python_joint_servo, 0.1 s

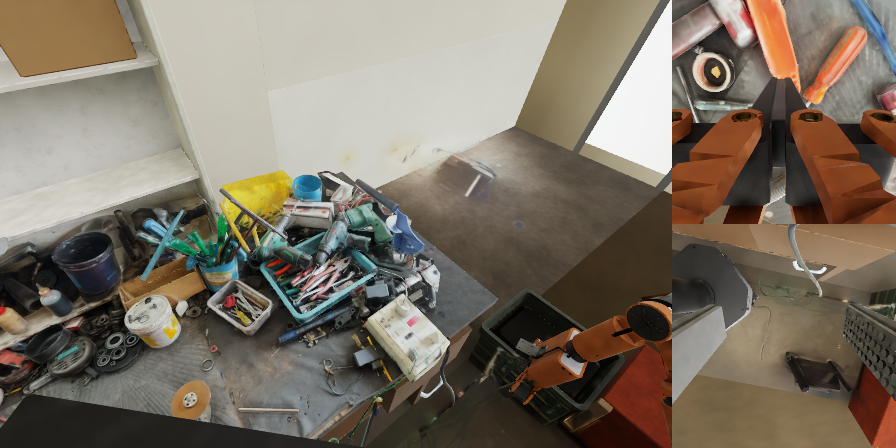R joints 121 -64 -99 -105 43 119 -31, 364 -319 173, 12 16 -98, 81 -59 0, 73. L joints -65 -73 7 -106 -31 112 -11, -56 774 130, 5 7 -100, 98 -20 3, 0. Torso joints 356. Base. Head 8 44. Camera 55 9 874, 72 10 -69, 14 -99 0
right.servo_j([2.111, -1.121, -1.729, -1.830, 0.752, 2.079, -0.541])
right.gripper.move(0.073)
left.servo_j([-1.136, -1.269, 0.123, -1.856, -0.549, 1.954, -0.195])
left.gripper.move(0.000)
torso.move(0.356)
base.move(0.000, 0.000, 0.000)
head.move(0.137, 0.767)

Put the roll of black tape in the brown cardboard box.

left.servo_j([-1.128, -1.268, 0.111, -1.844, -0.553, 1.946, -0.191])
left.gripper.move(0.017)
head.move(0.137, 0.766)
